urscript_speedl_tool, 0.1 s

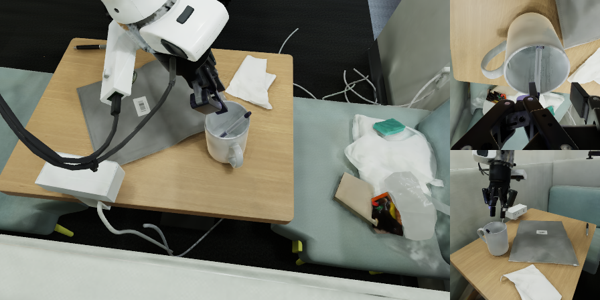R -9 379 300, 36 93 7, -10 -4 99, 42. Camera 552, 0 89 46, 100 0 0

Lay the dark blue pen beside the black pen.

speedl(in_tool([0.005, 0.002, 0.001, -0.03, -0.01, 0.01]), a=5)
rq_move(133)
